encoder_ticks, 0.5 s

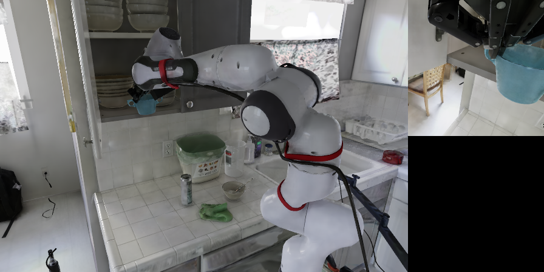R joints -60 -16 74 -101 17 142 -19, 666 246 771, 68 15 -71, 41 -89 20, 4. Camera -382 548 995, 81 -48 -34, -51 -86 0
1363,1871,2885,904,2237,3660,1831,4

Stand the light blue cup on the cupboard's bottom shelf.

923,1866,3279,1064,2288,3601,1814,0
